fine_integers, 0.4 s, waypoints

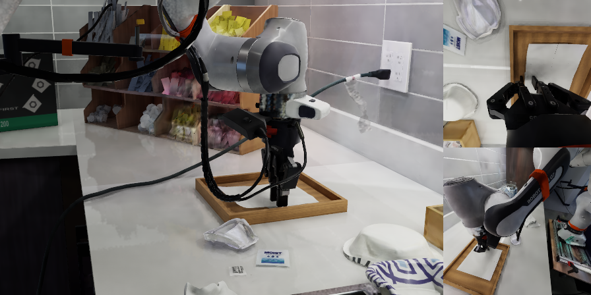R 555 383 29, -1 0 -100, -9 100 0, 29. Camera 222 -550 395, 22 94 -26, 97 -23 0
55467,38318,2941,1451,-31328,36,2868

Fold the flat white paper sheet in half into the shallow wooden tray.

55547,36745,10989,1439,-31340,61,4460
